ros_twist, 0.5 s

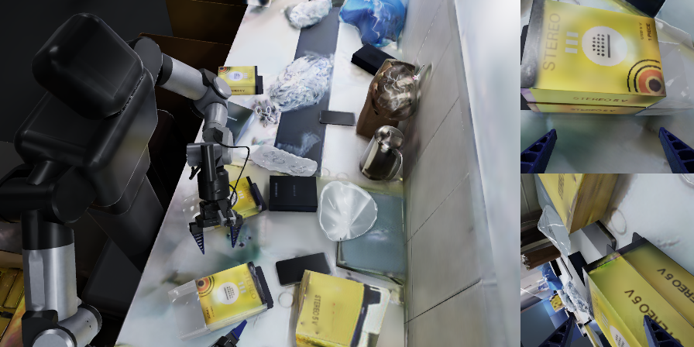R 398 -309 136, 40 77 -50, -46 -30 -83, 57. L 288 -113 159, 22 -70 -68, -83 -50 25, 89. Camera 491 -474 1159, -11 54 -84, 98 21 0

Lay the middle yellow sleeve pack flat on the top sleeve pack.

right_twist: {linear: {x: 0.006, y: -0.009, z: 0.021}, angular: {x: 0.00, y: 0.00, z: 0.01}}
right_gripper: {position: 0.080}
left_twist: {linear: {x: 0.000, y: 0.000, z: 0.000}, angular: {x: 0.00, y: 0.00, z: 0.00}}
left_gripper: {position: 0.090}
